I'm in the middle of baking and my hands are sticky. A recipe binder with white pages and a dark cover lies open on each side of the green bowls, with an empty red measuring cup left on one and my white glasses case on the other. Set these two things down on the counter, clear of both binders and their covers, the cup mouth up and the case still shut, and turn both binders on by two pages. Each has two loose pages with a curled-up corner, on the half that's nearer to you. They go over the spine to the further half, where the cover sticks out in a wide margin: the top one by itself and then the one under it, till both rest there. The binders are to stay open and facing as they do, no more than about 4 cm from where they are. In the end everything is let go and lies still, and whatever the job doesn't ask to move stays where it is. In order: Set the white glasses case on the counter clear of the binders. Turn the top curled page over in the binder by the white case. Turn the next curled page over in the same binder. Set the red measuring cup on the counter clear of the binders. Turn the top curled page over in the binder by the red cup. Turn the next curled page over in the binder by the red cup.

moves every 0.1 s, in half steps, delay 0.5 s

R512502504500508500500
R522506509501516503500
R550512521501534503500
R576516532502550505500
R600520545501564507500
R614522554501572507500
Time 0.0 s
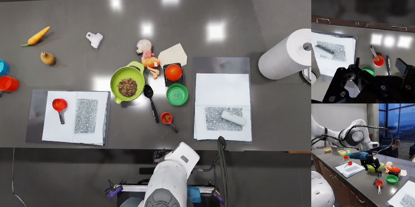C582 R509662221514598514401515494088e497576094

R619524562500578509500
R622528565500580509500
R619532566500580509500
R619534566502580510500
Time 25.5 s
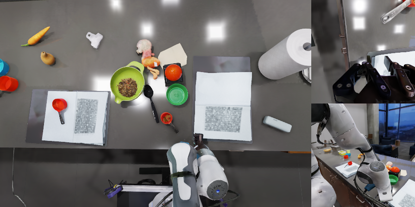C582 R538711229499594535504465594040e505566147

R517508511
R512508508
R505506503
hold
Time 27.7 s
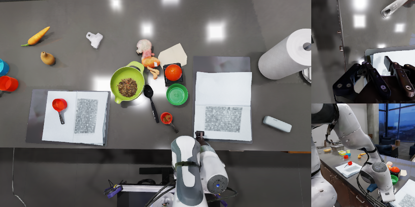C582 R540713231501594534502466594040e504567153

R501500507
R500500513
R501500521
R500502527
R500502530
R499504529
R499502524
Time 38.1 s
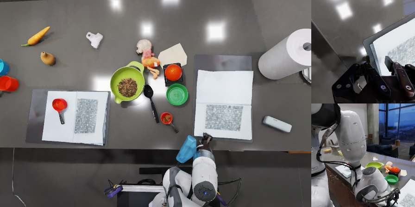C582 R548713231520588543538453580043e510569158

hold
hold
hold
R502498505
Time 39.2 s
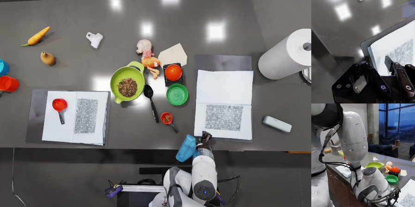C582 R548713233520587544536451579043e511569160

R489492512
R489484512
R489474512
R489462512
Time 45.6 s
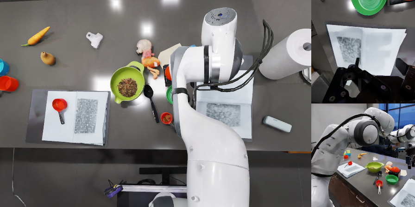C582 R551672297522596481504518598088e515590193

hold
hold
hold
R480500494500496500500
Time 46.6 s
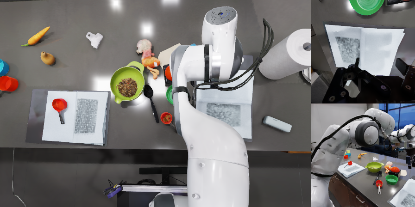C582 R550672299522596482503517598088e515590193

R329486448507458499500
R333490448507458499500
R338494448506458501500
R339496450506458501500
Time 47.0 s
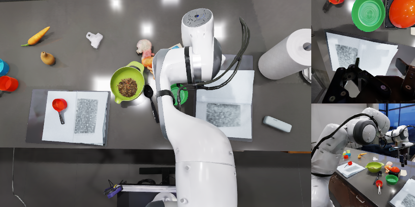C582 R529673299521597485489517598088e510587191

R340498453506458501500
R338498457506458501500
R339500459506458501500
R339500462506456501500
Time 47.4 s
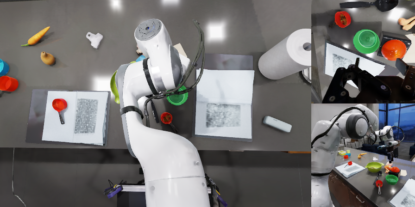C582 R501671296522597492468515594088e502581185

R340500465506456501500
R341500467507456499500
R341502472509458500500
R340504478509458500500
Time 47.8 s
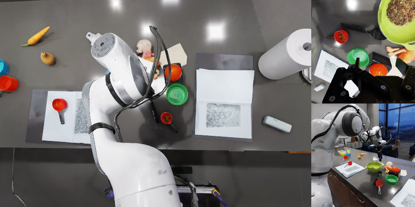C582 R473671291521598498449513585088e496578181

R337508484509456500500
R334510491509456500500e446526522
R331512496508456502500e440534530
R328518497508456502500
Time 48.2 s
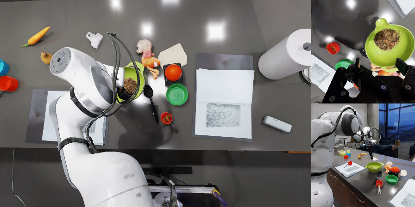C582 R446670286518598503432510573088e490578181

R328524501509456500500
R329538504509456500500
R329550504508456502500
R329566504507456504500
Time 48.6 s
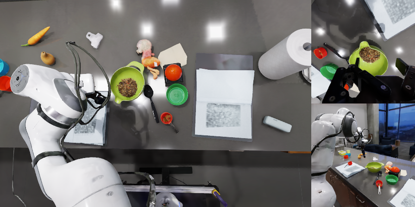C582 R420670280514599509418507557088e483581182

R329576504507456504500
R331588505507456504500
R332596503507456504500
R343596504507458504500
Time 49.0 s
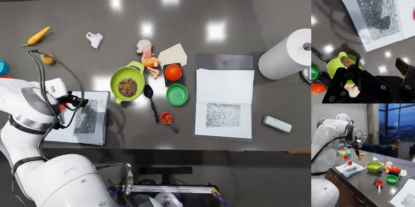C582 R397672277511598513409505540088e475586186

R352594507509460505500
R382574511509468505500
R407554515509474505500
R441528519508484502500
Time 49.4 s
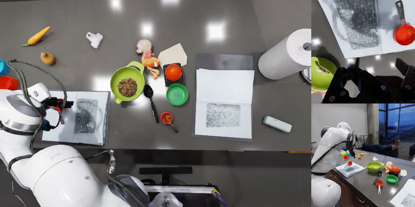C582 R371684274506598517402503518088e462600192

R463508519508490502500
R477496518509492500500
R486492513510494498500
R487492507508494497500
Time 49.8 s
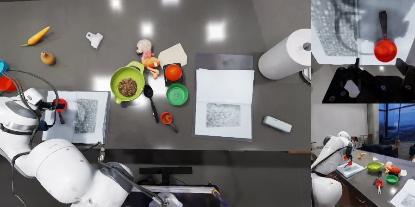C582 R353698272501599517400501502088e452613195

R489496503508496497500
R491498500506496497500
R495502502
hold
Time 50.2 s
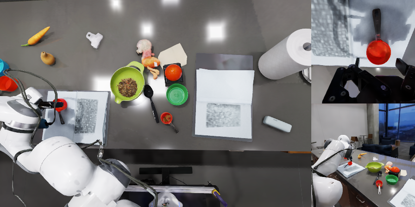C582 R350699274499598517400499499088e449619195

R503502504
R504500505
R504500502
hold
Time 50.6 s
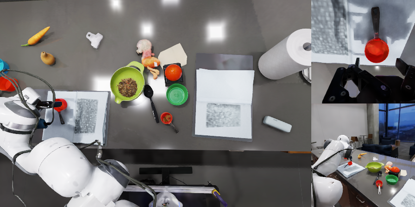C582 R348699274500598520400500497088e448619195

hold
hold
R499516497499494502500
R495532497499490502500
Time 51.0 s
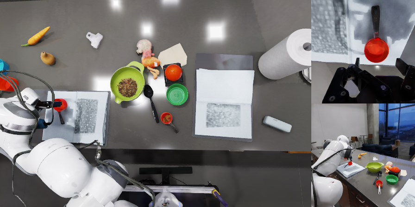C582 R348699275500598521400501497088e447620194

R495546497499490502500
R494554499499492502500
R494542499
R495536502
R494528503
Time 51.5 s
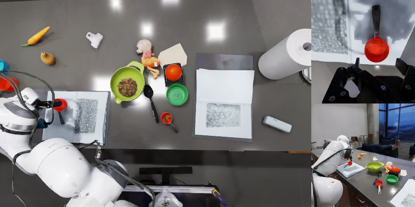C582 R348700275500598521400501495088e447621195

R495524504
R495520504
R495518504
R495518504
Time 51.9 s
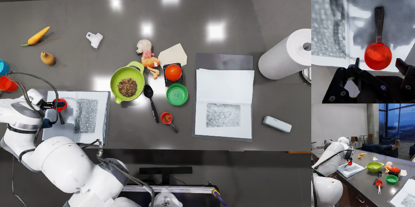C582 R348707274501598520400502492088e447623195

R495520504
R494520503
R495516502
R495510502503500504460
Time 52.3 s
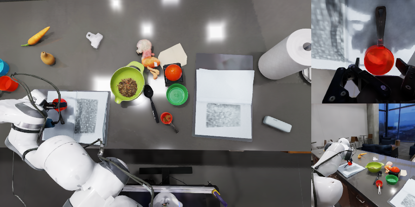C582 R348710274500598519400502492088e447625196

R494504503503500504460
R495502504503500504460
R496500503503500504460
R495500502503500504460
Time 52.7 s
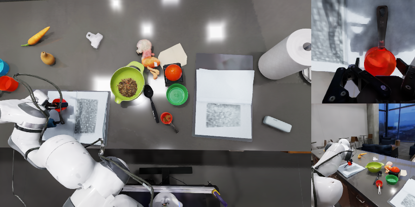C582 R348713274500598519400502492088e446626196

R497502501503500504460
R500502500502500501460
R504502497
R504502497
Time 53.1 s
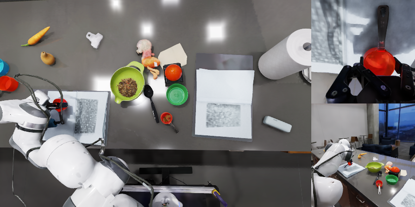C582 R348713274500598520400502491071e446626196

R504502497
R504502497
R505500498
R506500497
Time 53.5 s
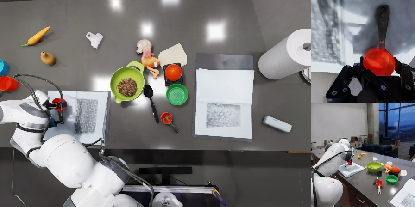C582 R347713275498598521400500491071e446626196

R506500497
R506500497
R504500497
hold
R503490499
R503478499
R503456499
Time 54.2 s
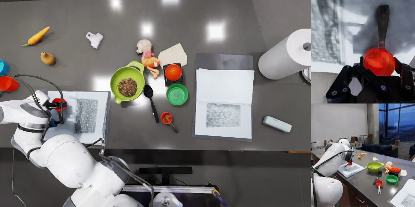C582 R347713275498598521400500491071e447626196

R505434498
R526416493498502499490
R550408485
R590426474496504500490
R619446462494504499490
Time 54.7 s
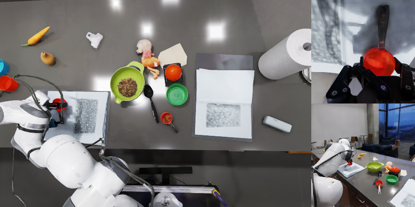C582 R348713275498598521400500491071e447624196

R639466453495504502490
R650478445494502503490
R653480439495502504490
R652478437495502504490
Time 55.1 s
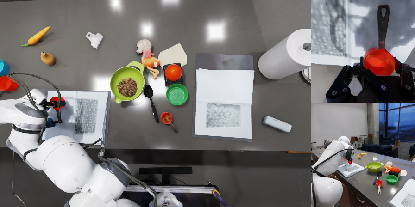C582 R352704276499597523400501492071e452616196

R648474437497502505490
R640470437e575392415
R636466442498502504490e566402408
R633464447
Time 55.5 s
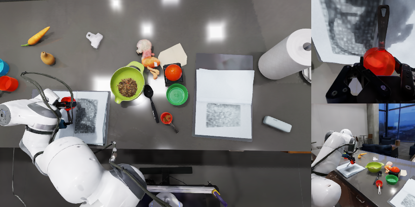C582 R374703274501598522400502494071e466600195

R634462454
R633464461502496505490
R631464464503496506490
R626464466504496505490
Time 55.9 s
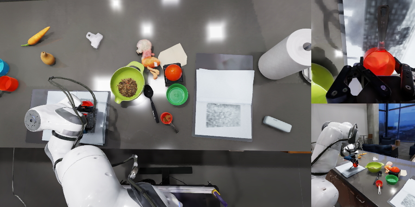C582 R398704267501598520400502498071e479586188

R623464467504494505490
R618464468505494503490
R607470472505494503490
R597476478505492503490
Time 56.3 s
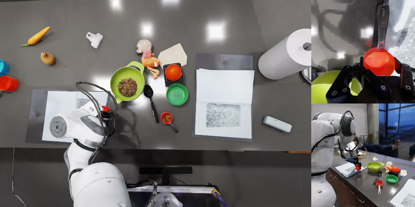C582 R422704261502598519400502501071e486576176

R565500488507492504490
R538522500507492504490
R506534510507492504490
R485538519505490503490
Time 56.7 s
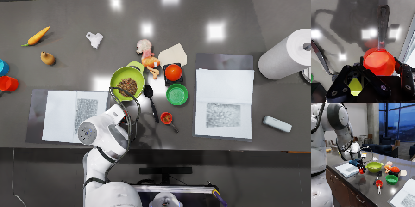C582 R445704255502598518400502503071e490570165

R469532529504492505490
R462526534503494506490
R460520538503494506490
R461516541503494506490
